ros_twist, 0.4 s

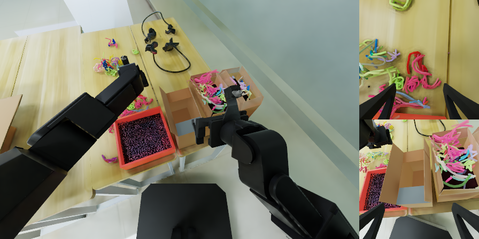R 415 -62 272, 70 33 -63, 29 -94 -18, 99. L 684 240 125, 43 20 -88, 41 -91 0, 68. Base. Camera 219 26 623, 49 0 -87, 0 -100 0

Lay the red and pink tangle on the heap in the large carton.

right_twist: {linear: {x: 0.000, y: -0.001, z: 0.003}, angular: {x: 0.01, y: -0.01, z: 0.00}}
right_gripper: {position: 0.100}
left_twist: {linear: {x: 0.009, y: -0.004, z: -0.011}, angular: {x: 0.00, y: -0.02, z: -0.04}}
left_gripper: {position: 0.070}
cmd_vel: {linear: {x: 0.000, y: 0.000}, angular: {z: 0.000}}
